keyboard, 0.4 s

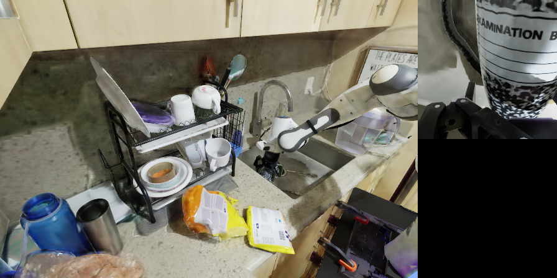R 299 742 833, -17 97 -16, 81 4 -59, 88. Camera 630, 0 51 86, 100 1 0

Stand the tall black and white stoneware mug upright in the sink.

-
